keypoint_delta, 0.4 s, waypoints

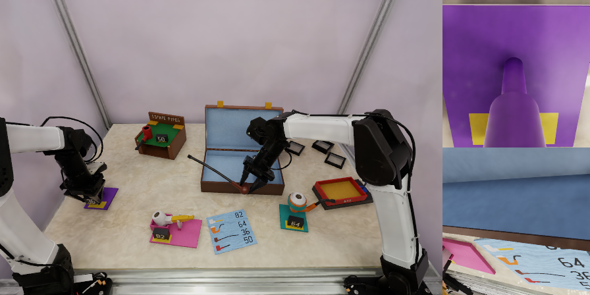R 82 549 446, -50 80 -33, 85 38 -36, 29. L -415 591 431, 0 100 -3, 100 -1 -6, 43. Camera 638, 1 65 76, 100 -1 0

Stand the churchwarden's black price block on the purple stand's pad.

R500503501526511489478489509 L500507502456500508543499504
